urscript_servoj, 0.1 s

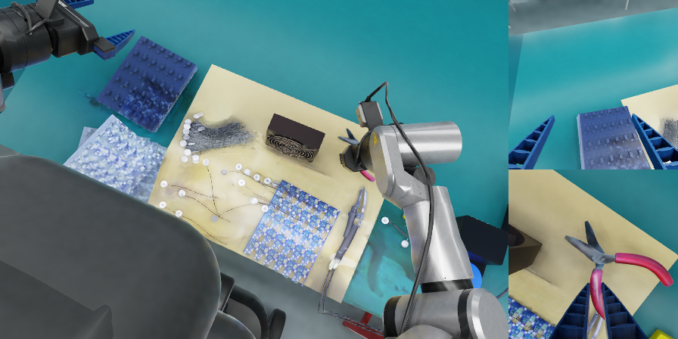R joints -42 -45 38 -76 126 -73 84, 436 -244 47, 14 9 -99, 56 -83 0, 14. L joints -6 18 29 -126 -135 -81 -68, 436 319 249, 78 -20 -59, -25 -97 -1, 101. Camera 147 -111 893, 20 9 -98, 41 -91 0
servoj([-0.7375, -0.7800, 0.6635, -1.3266, 2.1926, -1.2700, 1.4698]) # right
rq_move(219) # right
servoj([-0.1124, 0.3113, 0.5024, -2.1948, -2.3634, -1.4152, -1.1919]) # left
rq_move(0) # left

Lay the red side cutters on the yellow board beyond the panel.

servoj([-0.7493, -0.7282, 0.6835, -1.2229, 2.2103, -1.2104, 1.4267]) # right
rq_move(255) # right
